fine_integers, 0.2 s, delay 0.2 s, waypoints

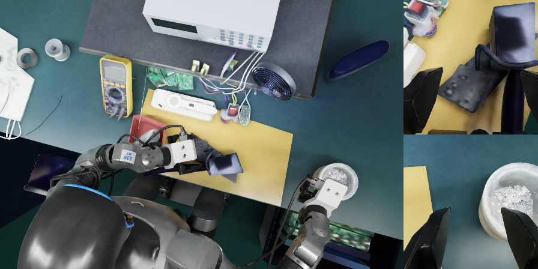R 180 -396 99, 67 -12 -73, -18 -98 -1, 48. L 179 -64 97, 27 -63 -73, -91 -41 1, 72. Camera 183 -153 876, 6 11 -99, 24 -97 -9
17970,-39574,9945,28552,-2717,11331,4794,17899,-6394,9679,21747,-14024,8531,7246

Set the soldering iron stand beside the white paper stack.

16612,-44540,9945,27251,-6008,10780,3946,16717,-9978,9479,21564,-14132,8649,7602
